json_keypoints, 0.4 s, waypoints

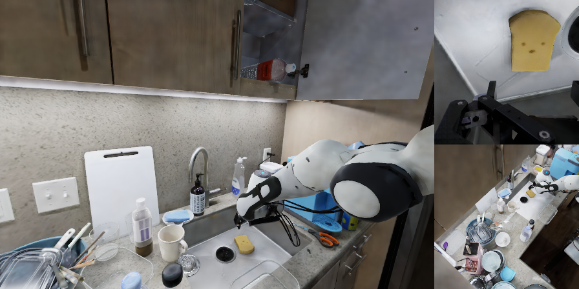R 805 -13 -46, 31 -6 -95, 14 99 -1, 88. Camera 165 462 540, 89 -41 -21, -41 -91 3
{"arm": {"points": [768.1, -6.4, 67.5, 797.5, -66.7, -45.7, 812.9, 40.3, -47.1]}}

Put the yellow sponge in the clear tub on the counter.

{"arm": {"points": [769.4, 3.2, 1.3, 804.1, -55.2, -111.5, 816.0, 52.4, -111.6]}}
